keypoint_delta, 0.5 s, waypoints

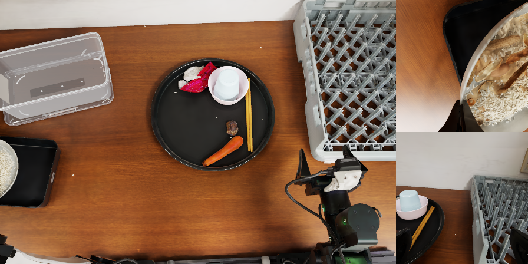R 288 710 229, -6 7 100, 100 -6 6, 94. L -574 796 122, 2 95 32, 34 -31 89, 2. Camera 893, 0 93 37, 100 0 0

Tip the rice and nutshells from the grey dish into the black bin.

R500500500 L489494502498499501501497510
